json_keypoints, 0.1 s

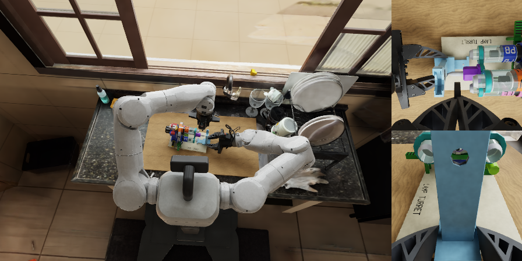R 372 -77 39, 10 90 -43, 99 -11 -1, 36. L 377 -44 212, 0 0 -100, 13 99 0, 6. Camera -178 -25 1209, 47 2 -88, 6 -100 1
{"right": {"points": [359.6, -184.9, 90.0, 344.0, -73.9, 39.0, 399.5, -80.3, 38.6]}, "left": {"points": [377.7, -44.2, 332.5, 379.0, -31.2, 212.5, 375.7, -56.6, 212.4]}}

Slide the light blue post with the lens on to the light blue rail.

{"right": {"points": [360.4, -177.8, 90.2, 362.9, -69.0, 38.7, 382.7, -71.3, 38.6]}, "left": {"points": [377.7, -44.0, 332.3, 378.6, -33.8, 212.3, 376.0, -53.6, 212.3]}}
